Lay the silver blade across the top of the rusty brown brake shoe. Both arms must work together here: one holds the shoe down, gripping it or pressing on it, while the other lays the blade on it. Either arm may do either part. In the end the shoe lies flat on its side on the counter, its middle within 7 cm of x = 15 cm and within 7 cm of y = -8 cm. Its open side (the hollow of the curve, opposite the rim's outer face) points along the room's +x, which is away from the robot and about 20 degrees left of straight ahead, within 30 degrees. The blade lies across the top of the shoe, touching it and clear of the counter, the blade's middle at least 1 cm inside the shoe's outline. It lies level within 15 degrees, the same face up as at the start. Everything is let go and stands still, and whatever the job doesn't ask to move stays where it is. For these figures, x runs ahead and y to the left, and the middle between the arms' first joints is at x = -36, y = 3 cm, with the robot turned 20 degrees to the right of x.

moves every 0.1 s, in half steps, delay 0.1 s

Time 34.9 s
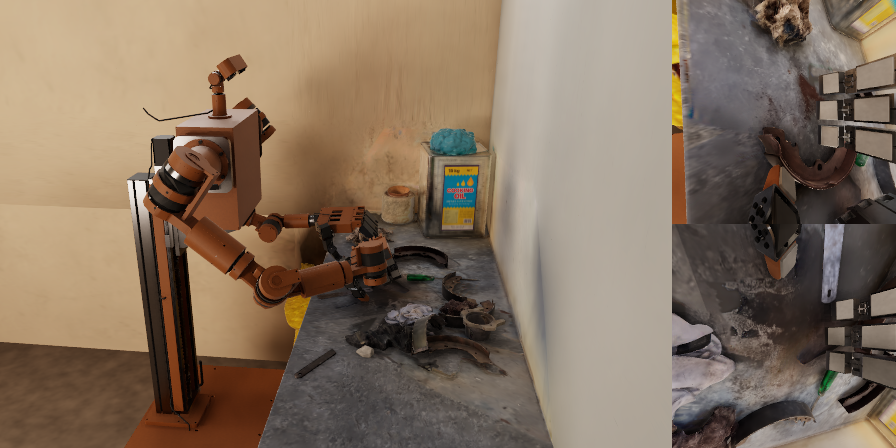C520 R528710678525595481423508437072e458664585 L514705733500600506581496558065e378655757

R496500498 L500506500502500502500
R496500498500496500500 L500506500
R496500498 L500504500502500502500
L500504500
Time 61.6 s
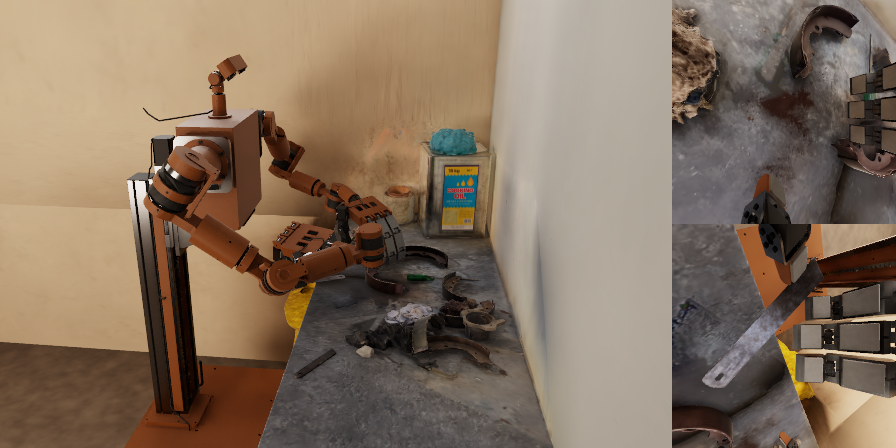C520 R471698672519598509505508400021e460662598 L525704749493598520594513469114e444656849

R500494500 L500504500
R500494500
R500496500
R500496500 L500502500
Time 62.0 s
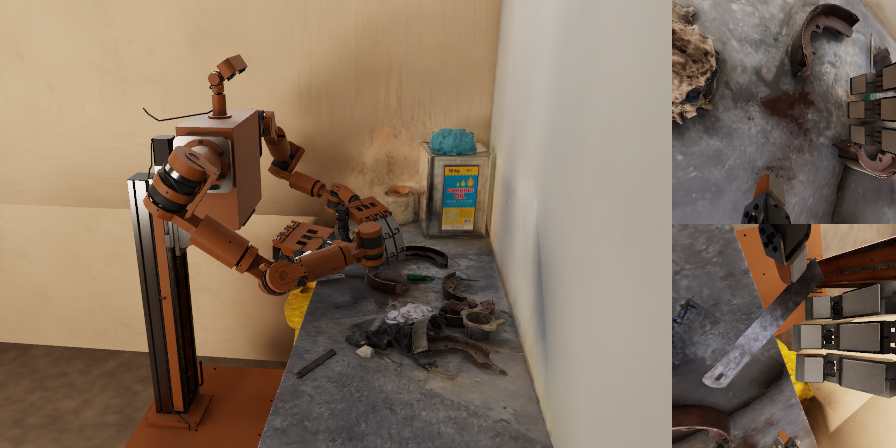C520 R471697672519598508505507400021e460663599 L525704749493598519594513469114e444656849

hold
hold
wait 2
R506500503500504500500 L498502500
R515500504500508500500 L498502502
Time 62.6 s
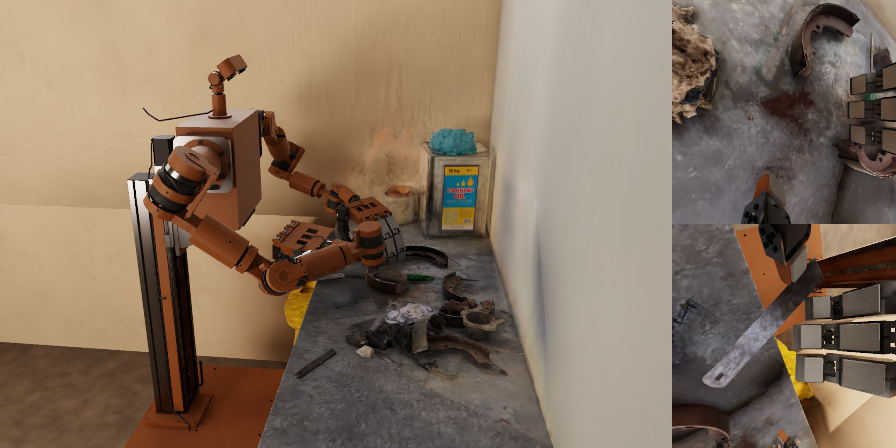C520 R471697672519598508505507400021e460663598 L525705749493598519594513469114e444656849

R521498506500512500500 L498504502
R525496507500514500500 L498504500
R527496509500516500500
R521498506500512500500 L498502500
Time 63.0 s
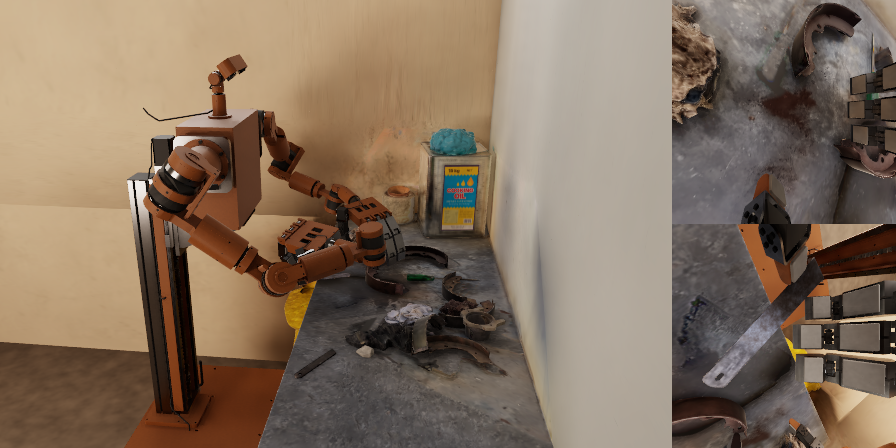C520 R475696674520598507496508400021e460663597 L525705749493598519594513469114e443656849

R521500506500512500500
R525498507500514500500 L498502500
R527498509500514500500
R525498509500514502500
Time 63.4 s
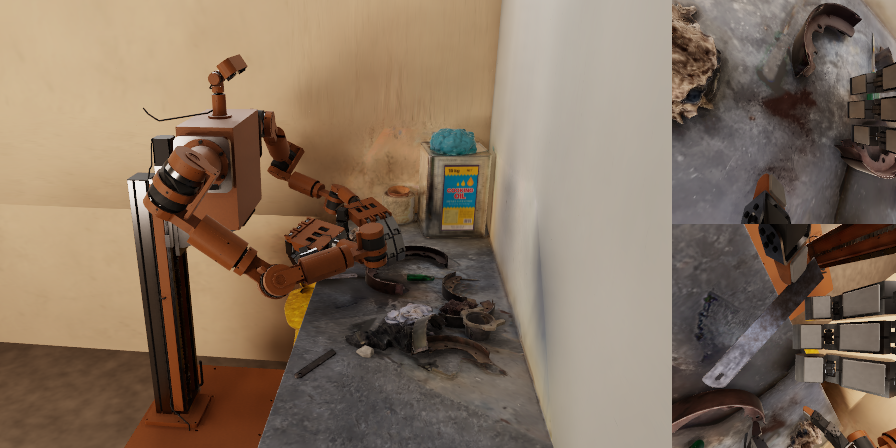C520 R480695675520598505487508401021e459663596 L525705750493598520594513469114e443657849

R523498507500514502500 L498502500
R525498507500514500500
R527498507500516500500
R527496507500516500500
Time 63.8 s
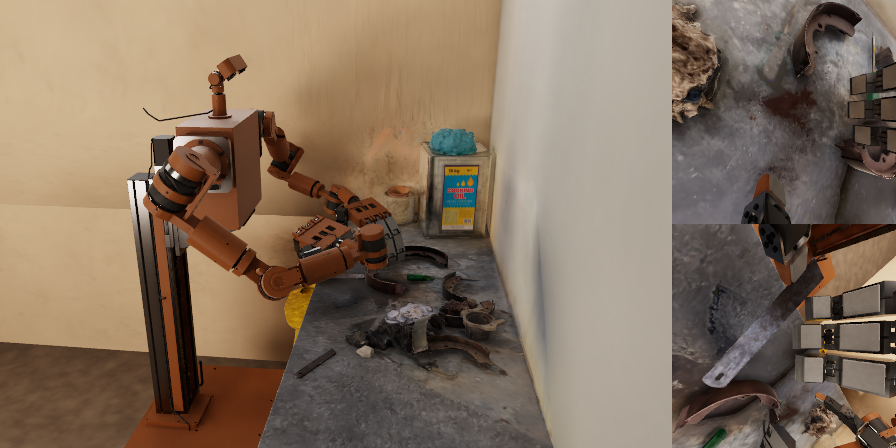C520 R486695677520598503476508403021e459663595 L524706750493598520594513469114e443657849

R525498507498514500500
R525498507500514500500
R525498509500514500500
R525498509500514500500
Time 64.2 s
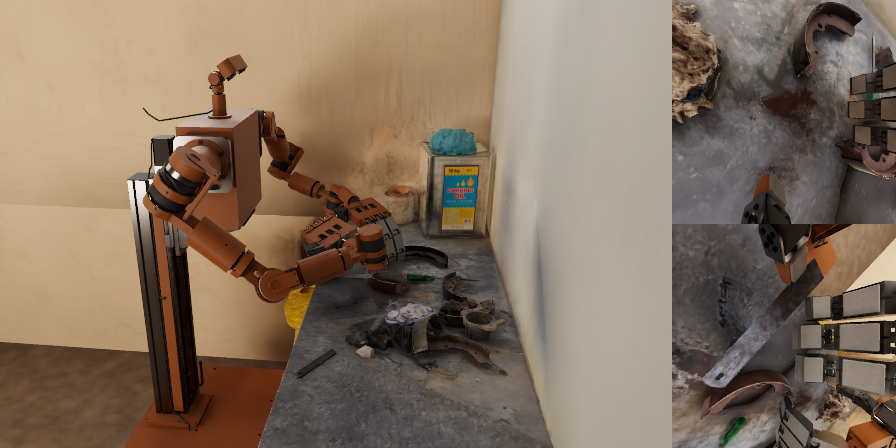C520 R491694679520598501465508406021e458664593 L524706750493598520594513469114e443657849

R527498507500514500500
R527498507500514500500
R525498509500514500500
R525498509500512500500
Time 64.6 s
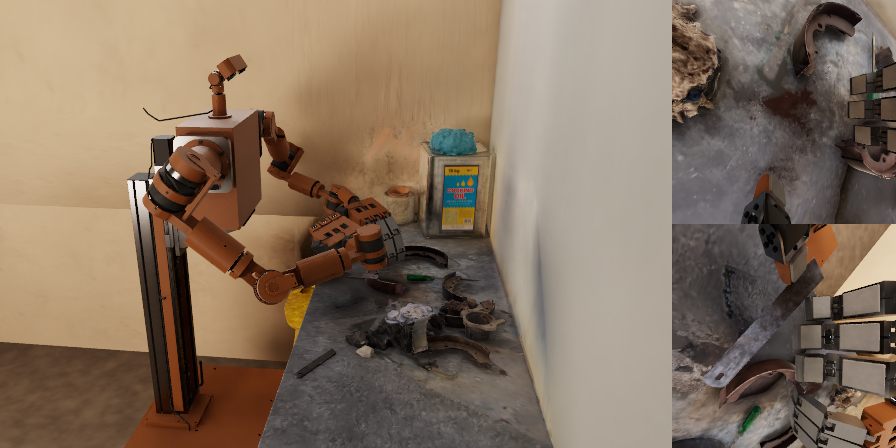C520 R497694681520598499456508411021e457665593 L524706750493598520594513469114e443657849

R525500509500512500500
R525500509500512502500
R525500511500510500500
R525500509500510500500
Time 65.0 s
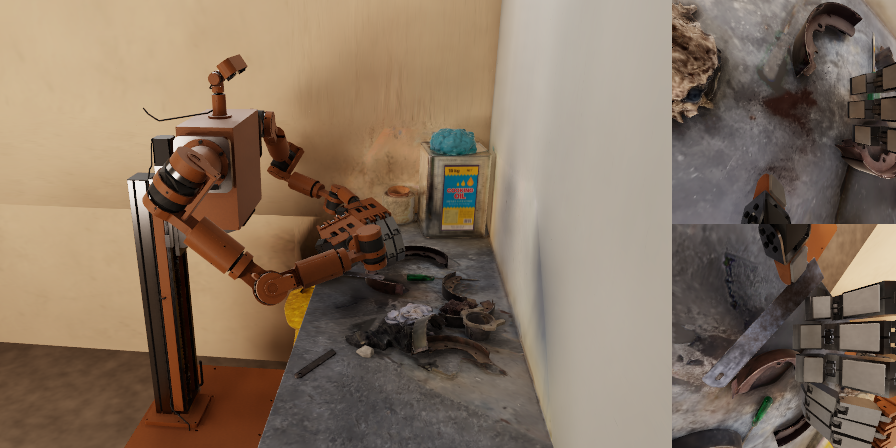C520 R503694682520598497448508415021e457665593 L524706750493598520594513469114e443657849

R525500511500510500500
R525500511500508500500
R525502511500506500500
R526502513500508500500
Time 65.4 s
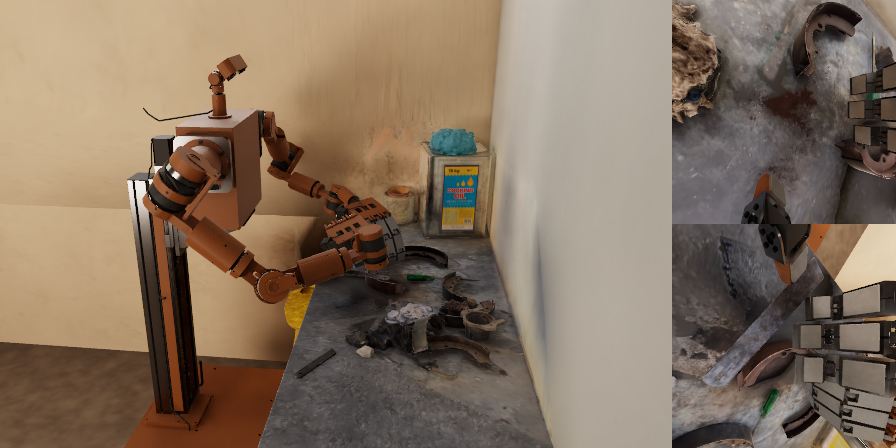C520 R508694685519598496443508418021e458664595 L524706750493598520594513469114e443657849

R526500513500508500500
R515500506
R517500506500504500500
R523502511500506500500
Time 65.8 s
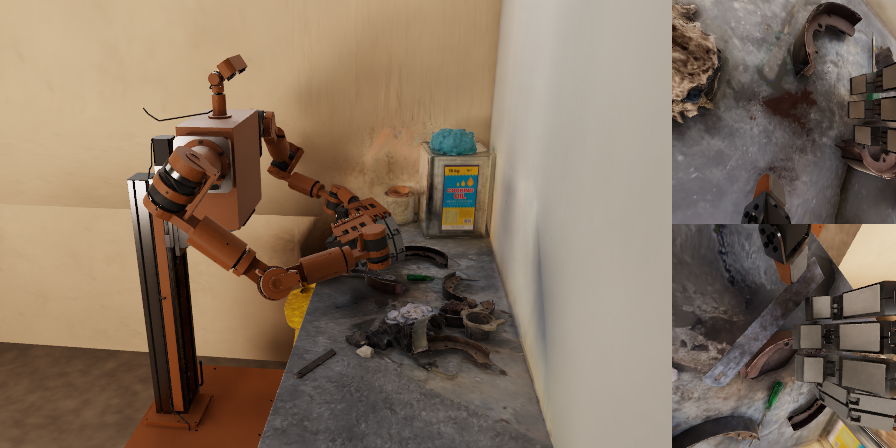C520 R512694687519598495439508421021e459663596 L524706750493598520594513469114e443657849

R526502513498506500500
R523502511498506500500
R524502513500506500500
R517502508
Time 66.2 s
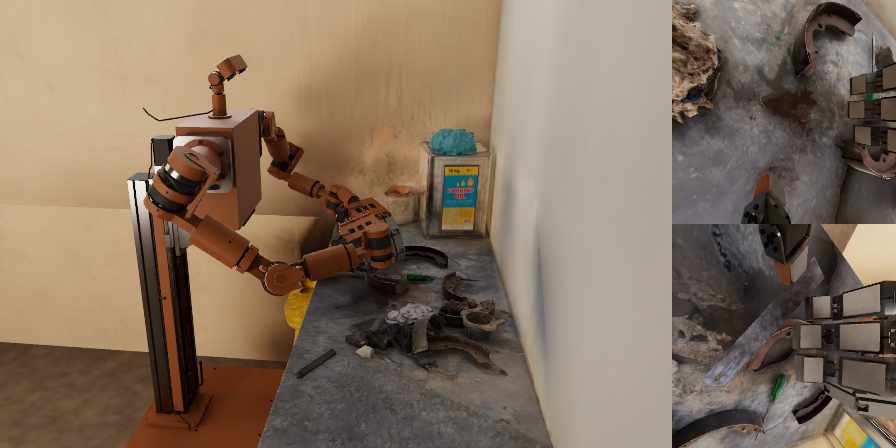C520 R518694689518598494435507424021e461661599 L524706750493598520594513469114e443657849

R517500508500504500500
R521500512500506500500
R523500511500506500500
R521502510500506500500
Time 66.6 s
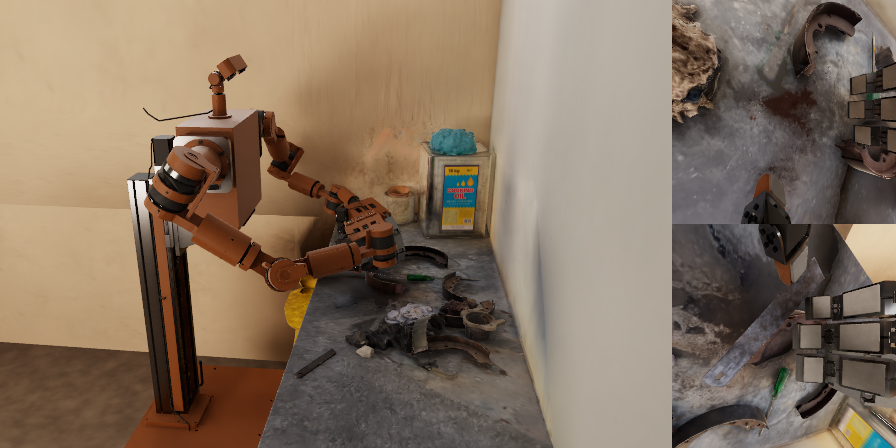C520 R522695691518598493433507427021e463659601 L524706750493598520594513469114e443657849

R517502508
R515500508500504500500
R513500507
R513500507500504500500
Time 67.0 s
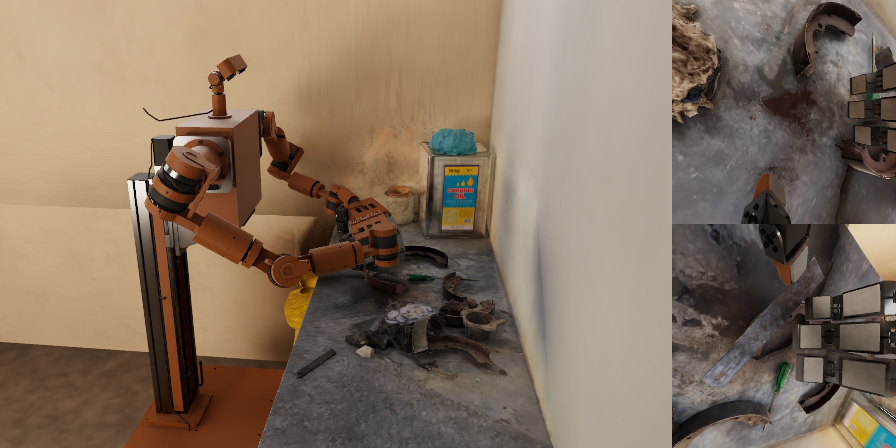C520 R526695693518598492430507429021e465657602 L524706750493598520594513469114e443657849

R513500507
R511500505
R509500505500502500500
R509500505
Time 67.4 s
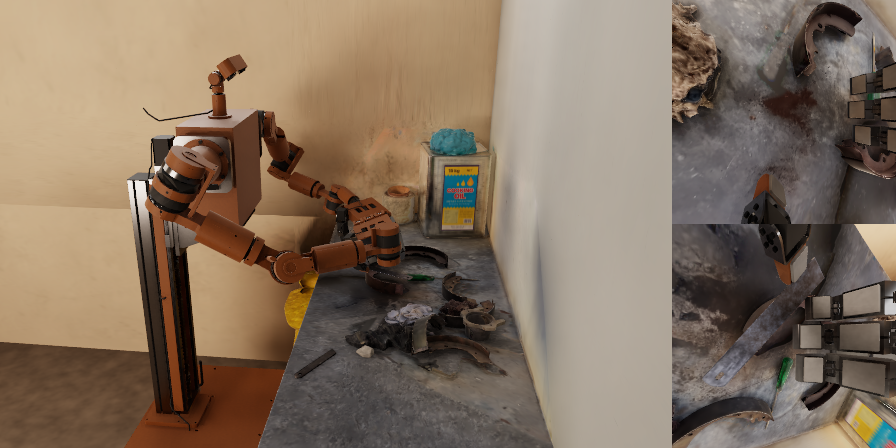C520 R528695694518598492429507430021e466656604 L524706750493598520594513469114e443657849

R509500505500502500500
R508500503
R506500503500502500500
R506500503
